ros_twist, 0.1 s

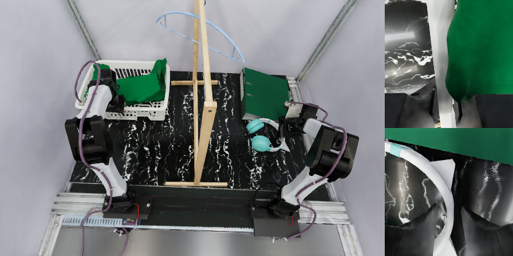R 362 -406 18, 49 9 -87, 13 -99 -3, 36. L 407 383 117, 24 26 -94, 97 2 26, 17. Camera -135 45 918, 50 0 -87, 3 -100 2

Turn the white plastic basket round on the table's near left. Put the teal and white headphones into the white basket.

right_twist: {linear: {x: 0.005, y: 0.004, z: -0.001}, angular: {x: -0.03, y: -0.01, z: 0.00}}
right_gripper: {position: 0.030}
left_twist: {linear: {x: 0.000, y: 0.000, z: 0.000}, angular: {x: 0.00, y: 0.00, z: 0.00}}
left_gripper: {position: 0.000}
